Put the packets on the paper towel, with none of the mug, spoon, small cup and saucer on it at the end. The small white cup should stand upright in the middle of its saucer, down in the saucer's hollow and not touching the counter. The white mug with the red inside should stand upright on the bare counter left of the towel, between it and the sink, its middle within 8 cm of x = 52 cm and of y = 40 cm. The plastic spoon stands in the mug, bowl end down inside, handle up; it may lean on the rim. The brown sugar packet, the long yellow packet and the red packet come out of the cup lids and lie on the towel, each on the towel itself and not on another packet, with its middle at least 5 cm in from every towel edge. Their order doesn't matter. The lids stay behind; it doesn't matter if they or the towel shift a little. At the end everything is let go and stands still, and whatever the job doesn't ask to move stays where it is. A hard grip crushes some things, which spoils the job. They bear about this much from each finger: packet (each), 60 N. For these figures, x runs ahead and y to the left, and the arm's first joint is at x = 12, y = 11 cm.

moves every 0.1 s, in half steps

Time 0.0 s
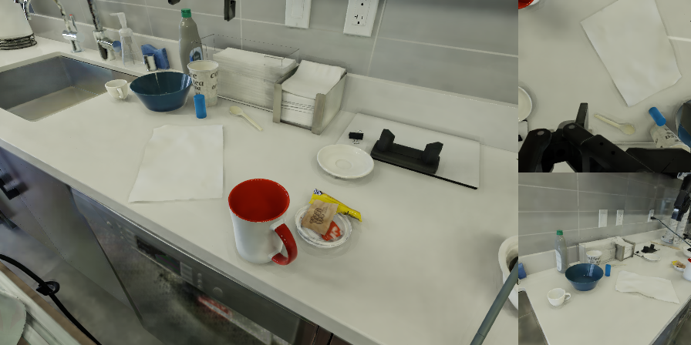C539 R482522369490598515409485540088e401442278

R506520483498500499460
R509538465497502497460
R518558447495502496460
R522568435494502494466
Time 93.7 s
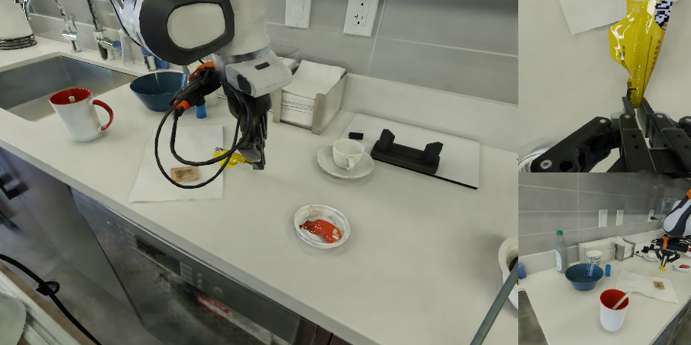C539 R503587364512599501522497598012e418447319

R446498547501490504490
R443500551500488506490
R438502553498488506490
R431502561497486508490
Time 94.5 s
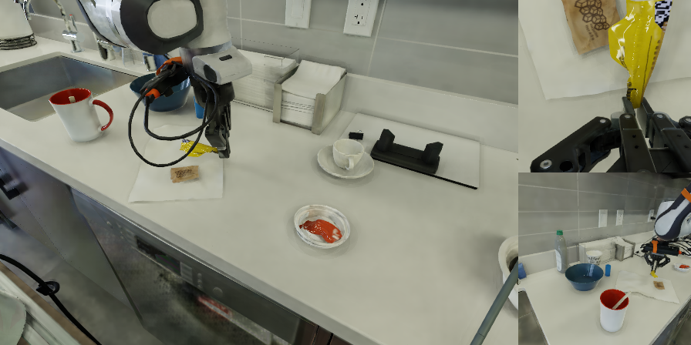C539 R484590378507600497508502600011e414447320

R453498554499490504490
R458502549499490504490
R466506544497492503490
R470510540497492503490
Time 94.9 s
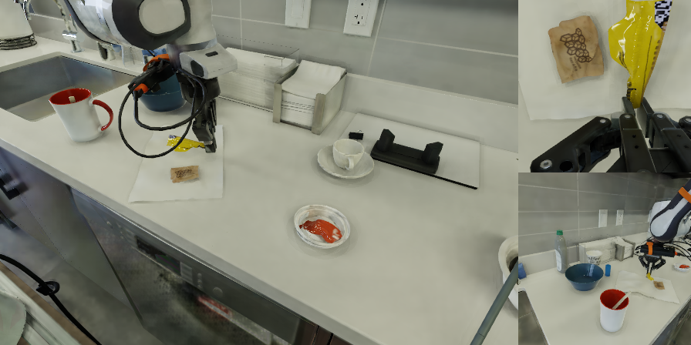C539 R476590384505600496503503600011e413447322

R474512540497494503490
R482512534
R490514530
R496518526
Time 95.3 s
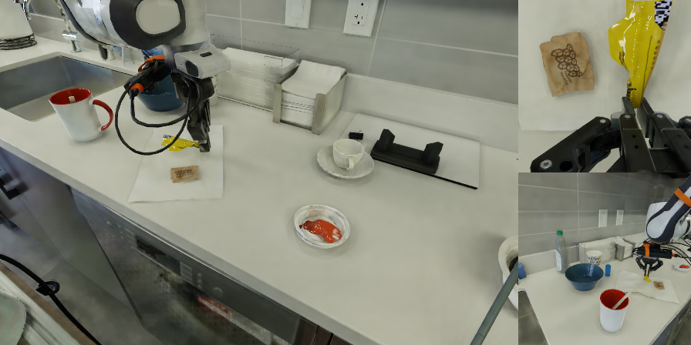C539 R473592386504600495501505600011e412448324

R496520524
R498520525
R501522523
R503520524
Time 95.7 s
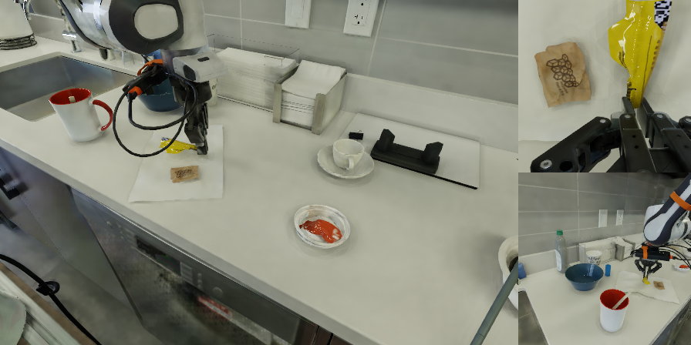C539 R471594387503600494502506600011e411449326

R507514523
R509510522504496499490
R512506521504496499516
R512504521506496500516
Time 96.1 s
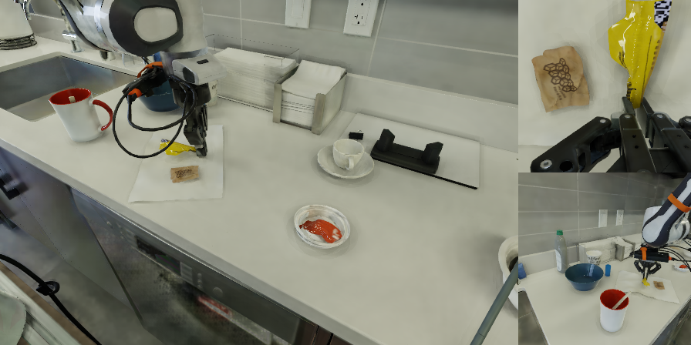C539 R471595387503600493502507600015e410450328

R512504521506494500516
R510504520506494500508
R511504516504496499500
R507504511
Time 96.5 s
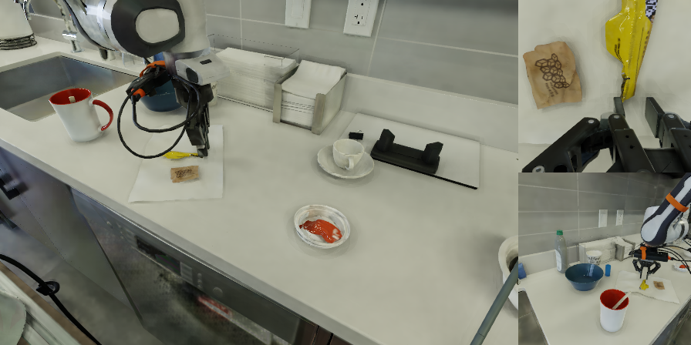C539 R472595389503600495501505600028e411450329

R504504506
hold
hold
hold
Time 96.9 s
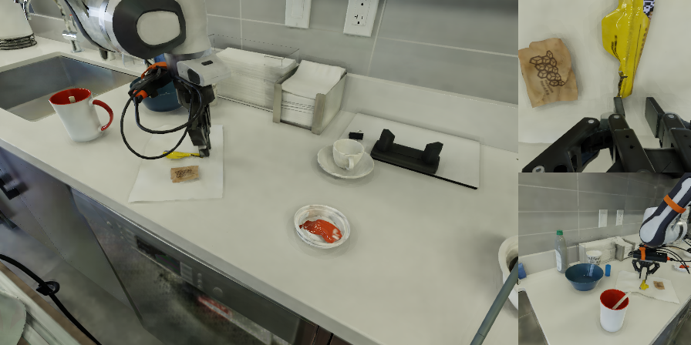C539 R472596390504600496500504600028e411451329

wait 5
R504474495
R507450492
R524438472501504503522
R533432452503510505522
R530438442501512509520
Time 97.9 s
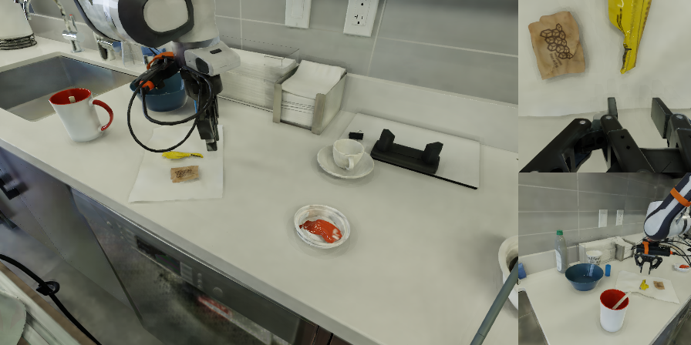C539 R479589387505600498501502600043e413449324

R532454430503514509511
R534468425503514511500
R538478418503512511500
R523486436499506508500
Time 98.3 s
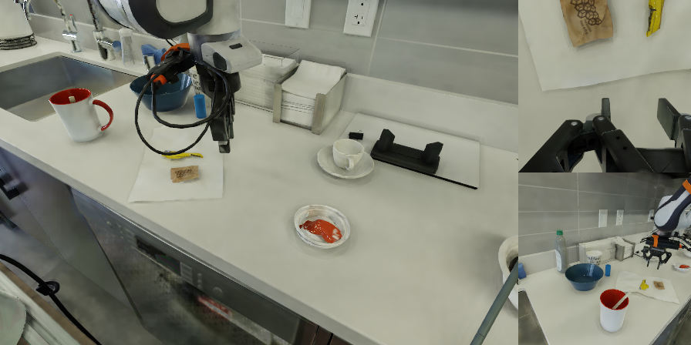C539 R487585378502600500509500600050e416446317

R525490437501506509500
R528492435503508511500
R539494429503510511500
R525496443503508511500
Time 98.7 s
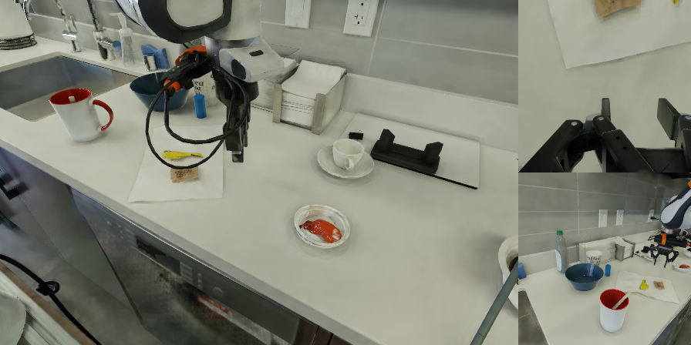C539 R495584369500600502513498599050e418446314

R529494444503508511500
R534496444504510512500
R544494437504510512500
R536496449501508509500
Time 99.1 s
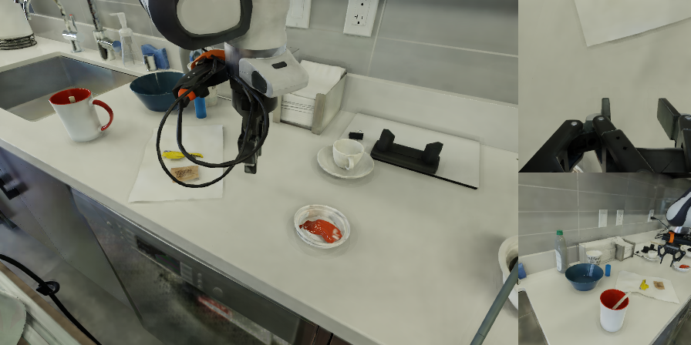C539 R501583361497600506519495598050e421446313

R541498446501508509500
R543500447501508511500
R553502437501510511500
R542504449499508510500
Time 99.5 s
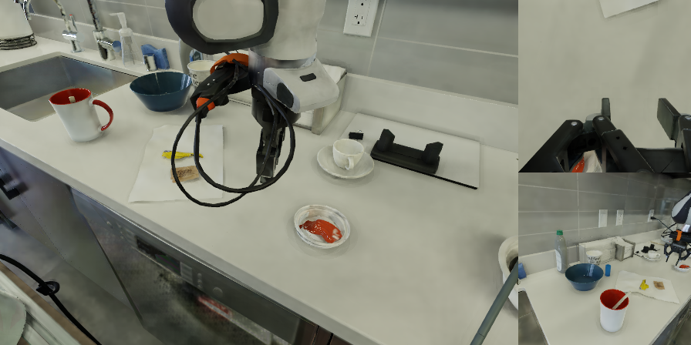C539 R509583352494599509524492597050e423447313

R545504448499508510500
R547504446499508510500
R556504439501510511500
R542504451499506508500
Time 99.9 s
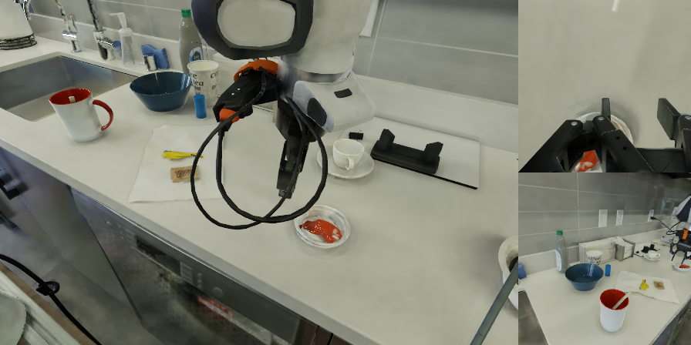C539 R517583344492599512529491595050e427449316

R541504453499506508500
R537504460499506510500
R535504463501506511500
R535506465499506510500
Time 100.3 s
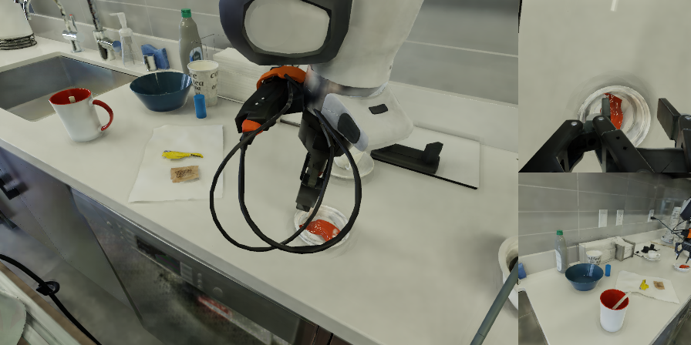C539 R522583338491599513533490594050e430450318

R529506470499504508500
R523506476499504508500
R516504482499502508500
R513504487499502508500
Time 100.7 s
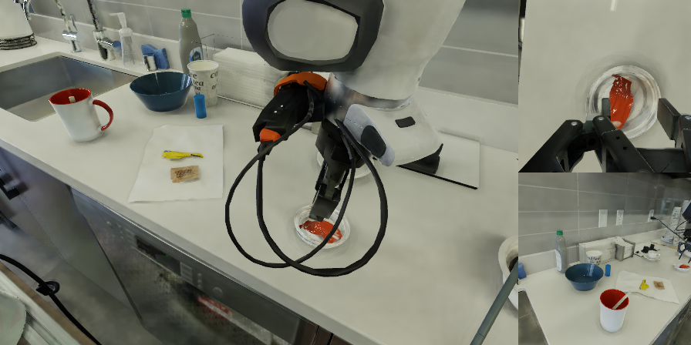C539 R527583333490598514536490593050e434453320

R510502489500502506500
R510502489500502506500
R508502488500502506500
R508502490500502506500
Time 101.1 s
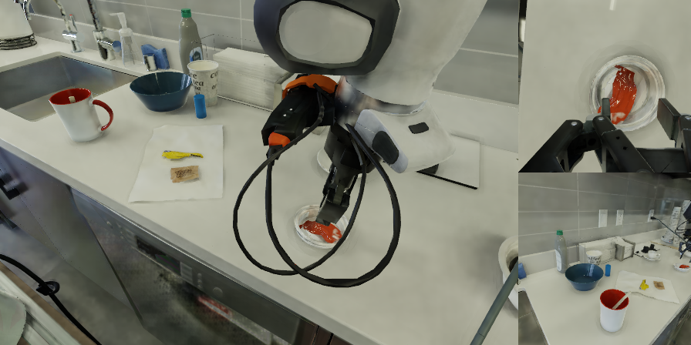C539 R529583331490598515537490592050e435454320

R502502494500500506500
R499502497498500506500
R496502501498500506500
R495502503498500506500
R495502503498500506500
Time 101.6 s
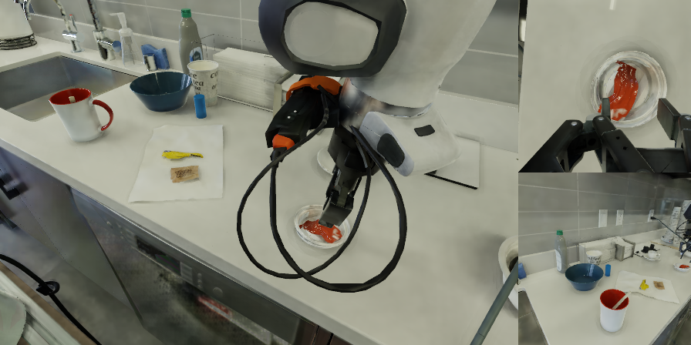C539 R530583330490598515537490592050e436454321

R496502501500500506500
hold
hold
hold
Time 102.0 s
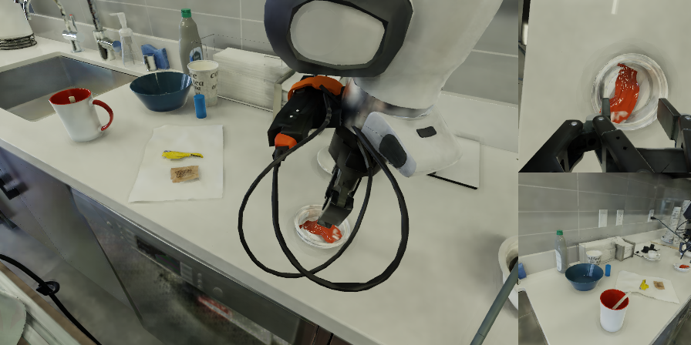C539 R530583330487598515537491592050e437455321

hold
hold
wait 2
R497514501505502497492
R497530503512504496492
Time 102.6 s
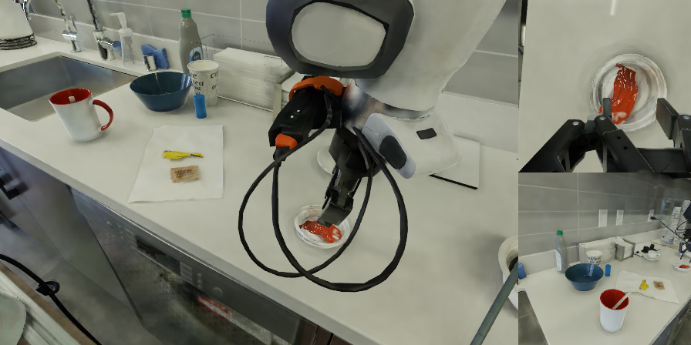C539 R530584331487598517538490592045e437455321

R496530501510504495494
R496536494506502494500
R497536495504502493500
R497534497503500492500
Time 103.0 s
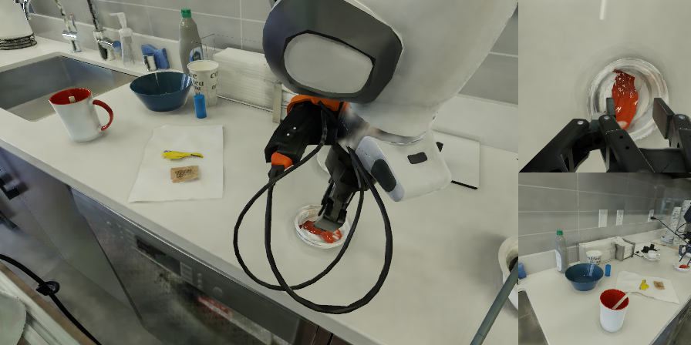C539 R529588331487597521540485590042e439456322

R497530497503500492500
R497526495500500494500
R499524496500500494500
R499524496498498493500
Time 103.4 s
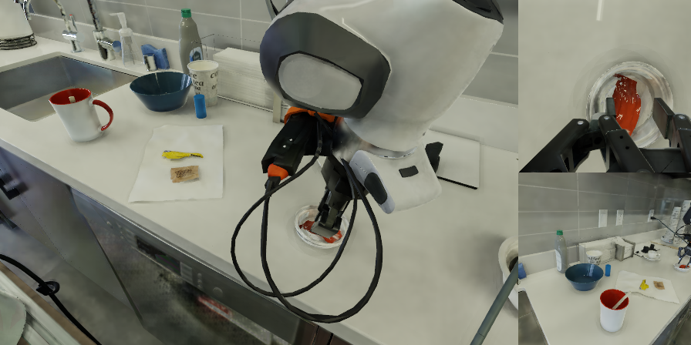C539 R528592332487596523541483590042e440457323

R499524496498498493500
R498520493498498493500
R499514491498500493500
R501510490498500493500
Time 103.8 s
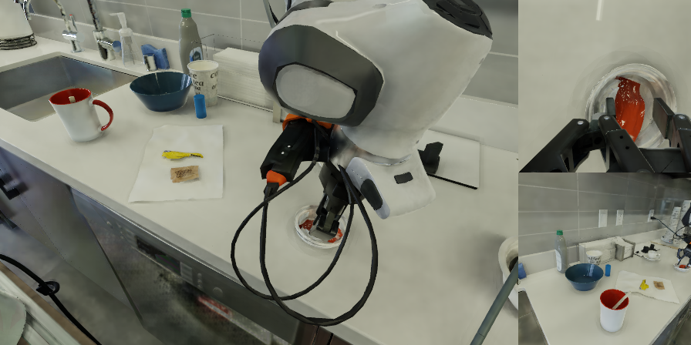C539 R528594333488596524540483590042e441458324

R501506490498500493500
R501504492498498493500
R501504492498498493500
R498504493
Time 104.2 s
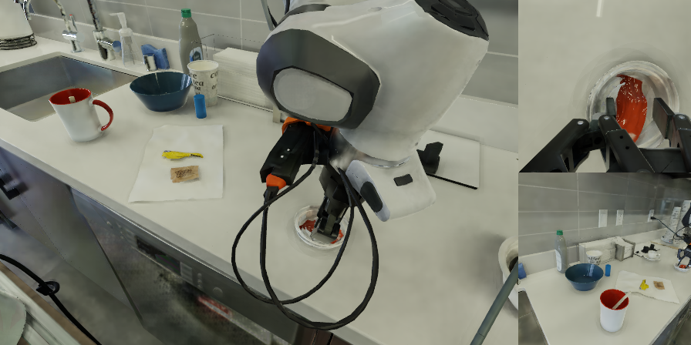C539 R529594332489597523540483590042e441458324

R497500497
R496498501
R496496501
R496496501
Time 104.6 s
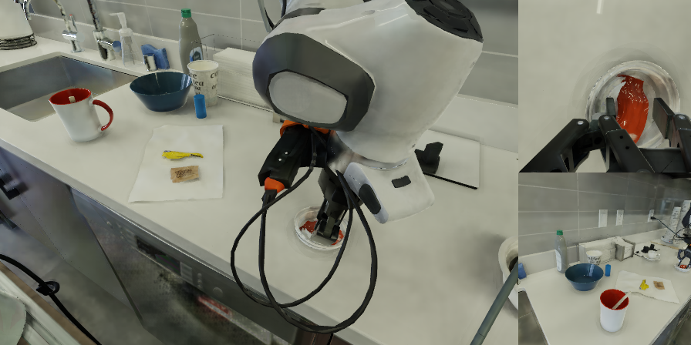C539 R529595331491597522539483590042e441458324

R495496503
R497496503
R499496504
R499498502
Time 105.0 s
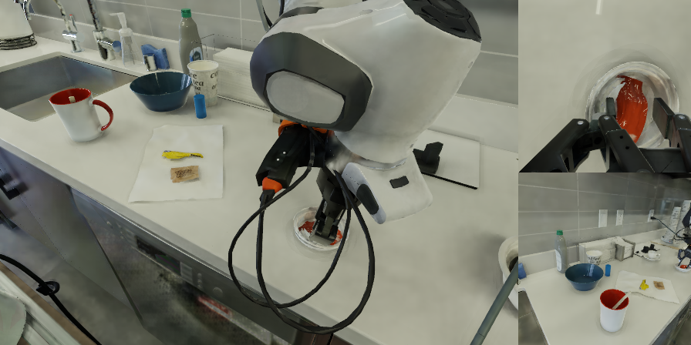C539 R528595331491597523539483590042e441458323

hold
hold
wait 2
R501500498497500501460
R501500498497500501460
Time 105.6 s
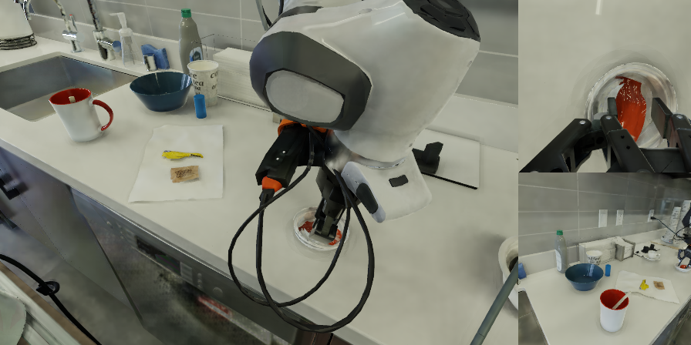C539 R528595332490597523539482590035e441458323

R501500498497500501461
R501500498497500501470
R501500496497502501471
R501500496497502501472
R501500496497502501472
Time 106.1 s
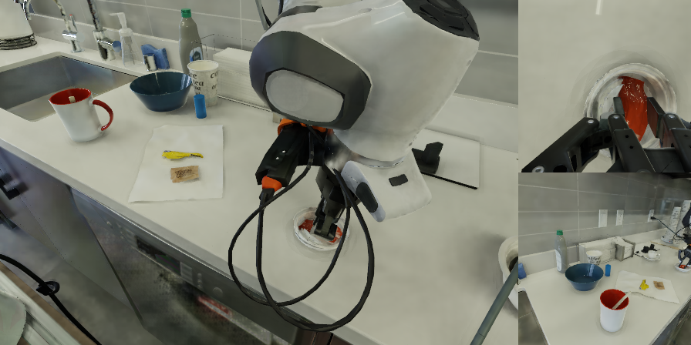C539 R528595332490597523539483590028e440458323

hold
hold
hold
hold
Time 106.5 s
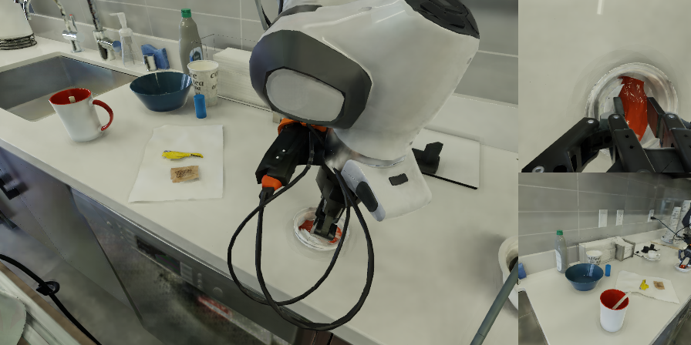C539 R528594332490597522540483590028e440458323

hold
hold
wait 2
R499478502
R497456503
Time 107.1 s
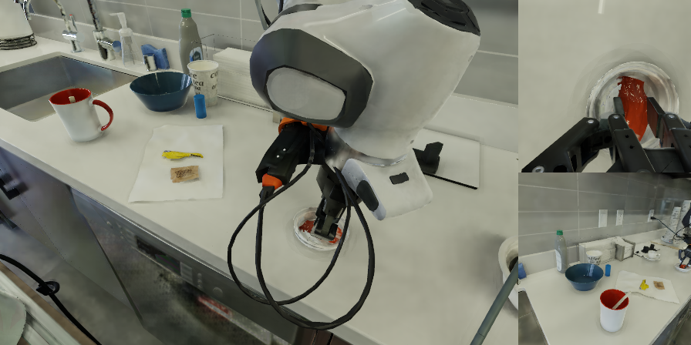C539 R528594331490597521540484590028e440458323

R476438528502490501490
R451426553504482501490
R430440571505480504490
R415458579507480504490
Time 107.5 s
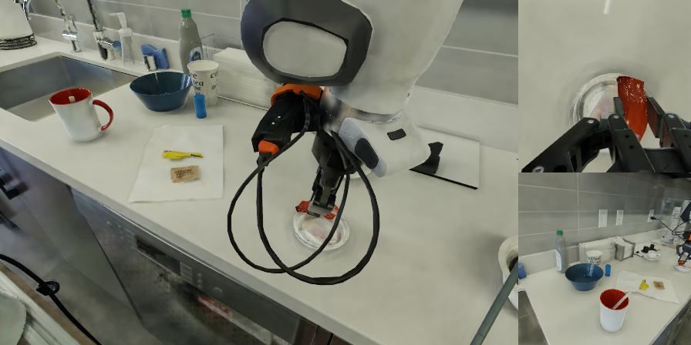C539 R525586338489598518532486594028e434453320

R409474577507482504490
R425484553507486504490
R430492551506486502490
R432496553504482501490
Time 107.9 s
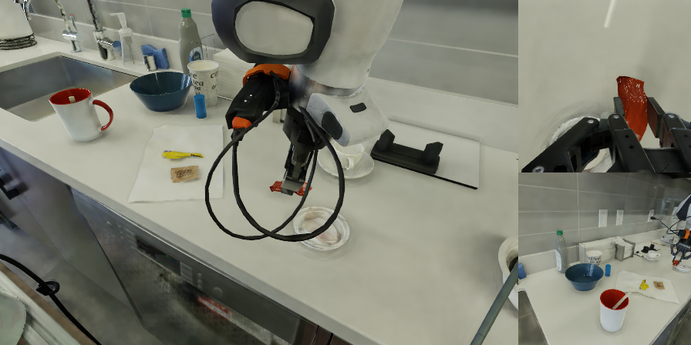C539 R515584347485597518524486596028e429450318

R429498563504478501490
R442498554504482499490
R441500558504484499490
R439500558504482499490
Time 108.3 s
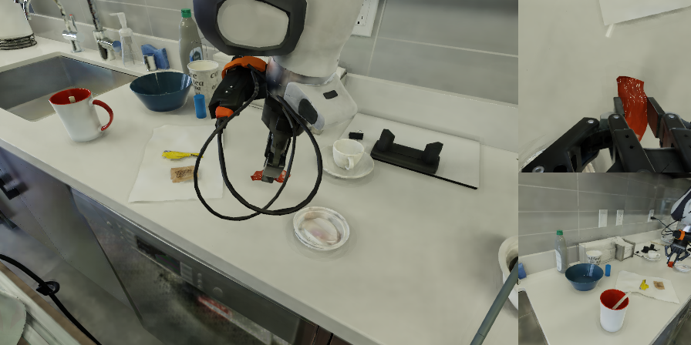C539 R506584356482597516515487598028e427449317

R432502566504480499490
R444500553503486497490
R444500555503486497490
R439502558503484499490
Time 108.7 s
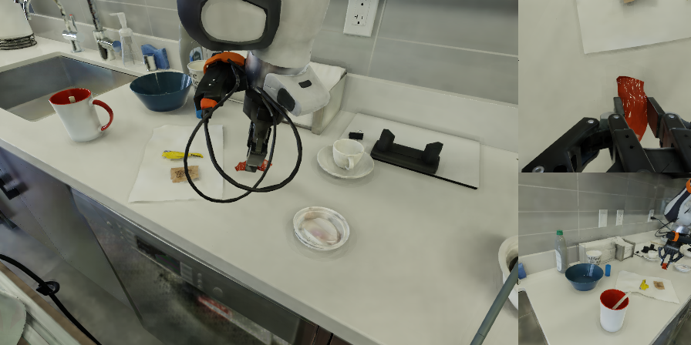C539 R499585363480597514507487599028e425449318

R432502564504480499490
R445500551504484499490
R444502553504484499490
R442502554504484499490
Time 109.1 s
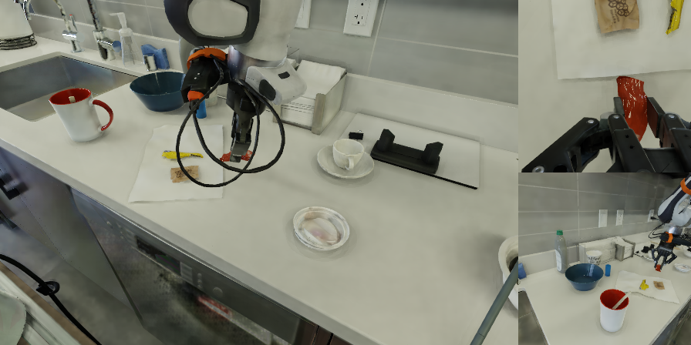C539 R490586373478597512497487599028e422449319

R435504563503482499490
R447502552503486499490
R444504553503484499490
R446504556503482499490
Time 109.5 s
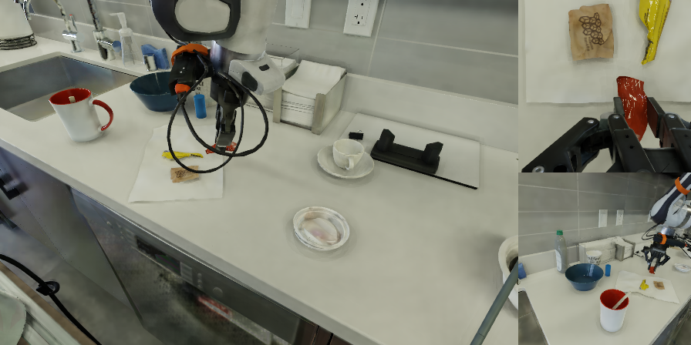C539 R481587382476597510489487599028e420449321

R441506563503480499490
R455504552503484499490
R454506556503484499490
R454510561501484498490
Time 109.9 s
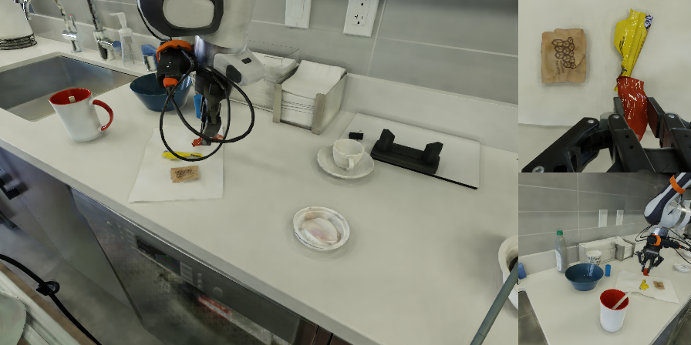C539 R472587390475596508480486597028e418449323

R448512567501482498490
R457512559501484498490
R461516554501486498490
R470518547500486500490
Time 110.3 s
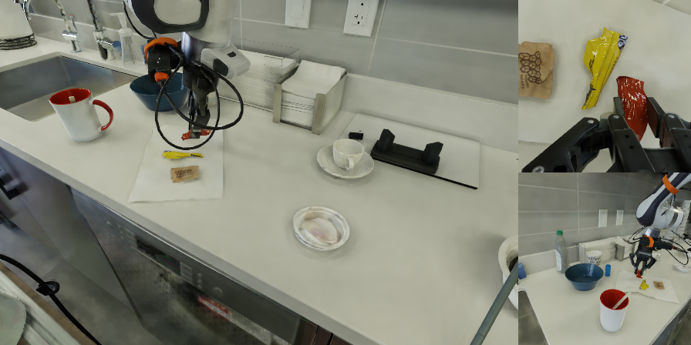C539 R464588397475597506471487595028e417450326

R473520544502488501490
R476518540502488501490
R480516534502490501490
R484518528504492501490
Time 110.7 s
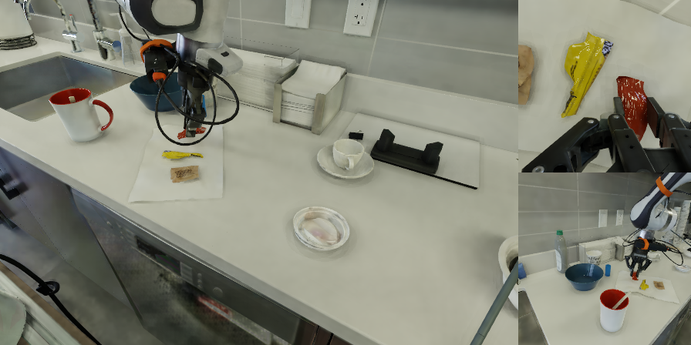C539 R461590401475597504467488594028e416452329

R489520521
R492522518
R494522519
R495524522
